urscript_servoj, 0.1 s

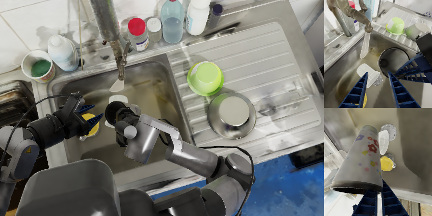R joints -18 -40 33 -130 -26 81 66, 345 -92 267, 43 27 -86, -89 25 -37, 6. L joints -22 23 -24 -109 -125 -59 -71, 392 -41 311, 35 -75 -56, -84 -51 16, 41. Camera 32 -171 1433, 27 -7 -96, -25 -97 0
servoj([-0.3073, -0.7023, 0.5700, -2.2676, -0.4601, 1.4163, 1.1478]) # right
rq_move(240) # right
servoj([-0.3796, 0.4080, -0.4199, -1.9091, -2.1866, -1.0316, -1.2306]) # left
rq_move(152) # left

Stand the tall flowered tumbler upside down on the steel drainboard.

servoj([-0.3078, -0.7007, 0.5706, -2.2687, -0.4596, 1.4165, 1.1488]) # right
rq_move(255) # right
servoj([-0.3924, 0.3966, -0.4314, -1.8905, -2.2018, -1.0251, -1.2192]) # left
rq_move(155) # left
